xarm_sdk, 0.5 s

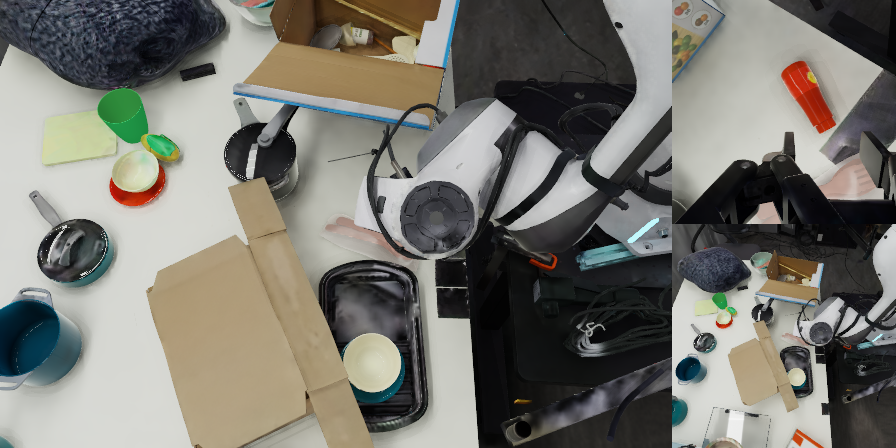R 355 79 87, -6 -49 -87, -58 73 -37, 50. Camera 438 498 854, 6 -46 -89, -100 -7 -3
arm.set_servo_cartesian([354.7, 78.9, 86.8, -157.0, -19.0, -149.2])
arm.set_gripper_position(481)

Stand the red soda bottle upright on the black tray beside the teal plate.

arm.set_servo_cartesian([358.0, 67.2, 63.0, -167.4, -41.4, -129.5])
arm.set_gripper_position(478)
